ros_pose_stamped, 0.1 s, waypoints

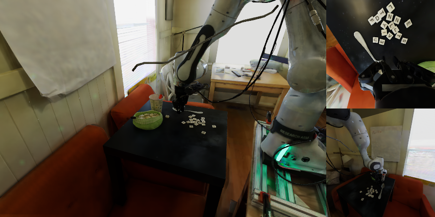R 499 -156 34, -3 0 -100, 21 98 -1, 35. Camera 181 659 518, 42 -78 -47, -88 -48 0
pose: {position: {x: 0.4986, y: -0.1558, z: 0.0345}, orientation: {x: -0.104, y: -0.994, z: 0.004, w: 0.015}}
gripper: {position: 0.0351}

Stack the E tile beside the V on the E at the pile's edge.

pose: {position: {x: 0.4725, y: -0.1662, z: 0.0411}, orientation: {x: -0.174, y: -0.985, z: 0.001, w: 0.000}}
gripper: {position: 0.0347}
